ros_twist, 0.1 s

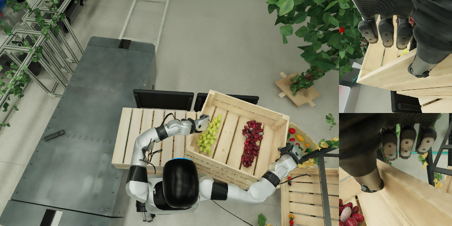R 196 -541 536, 51 11 -86, -45 88 -16, 24, tips 9 -75 137, 9 -114 140, 14 -82 88, 27 -83 81, 44 -87 80. L 341 -143 537, 58 8 -81, 2 -100 -9, 12, tips 10 84 134, 7 110 135, 12 85 87, 24 86 79, 40 92 76. Camera -87 26 1422, 48 -2 -88, -2 -100 1

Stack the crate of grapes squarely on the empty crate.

right_twist: {linear: {x: -0.003, y: -0.001, z: -0.016}, angular: {x: 0.00, y: 0.03, z: -0.04}}
right_gripper: {position: 0.000}
right_thumb: {thumb_x: 0.000, thumb_y: 0.000, thumb_z: 0.000}
right_index: {index_x: 0.000, index_y: 0.000, index_z: 0.000}
right_middle: {middle_x: 0.000, middle_y: 0.000, middle_z: 0.000}
right_ring: {ring_x: 0.000, ring_y: 0.000, ring_z: 0.000}
right_little: {little_x: 0.000, little_y: 0.000, little_z: 0.000}
left_twist: {linear: {x: -0.002, y: 0.001, z: -0.021}, angular: {x: 0.02, y: 0.08, z: 0.00}}
left_gripper: {position: 0.000}
left_thumb: {thumb_x: 0.000, thumb_y: 0.000, thumb_z: 0.000}
left_index: {index_x: 0.000, index_y: 0.000, index_z: 0.000}
left_middle: {middle_x: 0.000, middle_y: 0.000, middle_z: 0.000}
left_ring: {ring_x: 0.000, ring_y: 0.000, ring_z: 0.000}
left_little: {little_x: 0.000, little_y: 0.000, little_z: 0.000}
